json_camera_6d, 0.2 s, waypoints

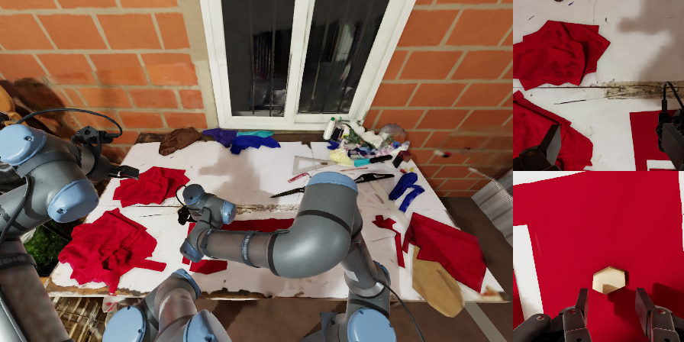R -216 285 955, 2 68 74, 12 -73 67, 44. L -429 19 675, 1 22 98, 100 1 -1, 87. Camera 939, -1 -68 -74
{"right": {"position": [-0.216, 0.285, 0.955], "rotation": [-0.992, -0.079, 0.094, 0.122, -0.733, 0.670], "gripper": 0.044}, "left": {"position": [-0.429, 0.019, 0.675], "rotation": [0.007, -0.977, 0.215, 1.000, 0.006, -0.007], "gripper": 0.087}}

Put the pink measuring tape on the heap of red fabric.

{"right": {"position": [-0.176, 0.235, 0.945], "rotation": [-0.992, -0.086, 0.093, 0.126, -0.732, 0.670], "gripper": 0.044}, "left": {"position": [-0.429, 0.019, 0.675], "rotation": [0.007, -0.977, 0.215, 1.000, 0.006, -0.007], "gripper": 0.087}}
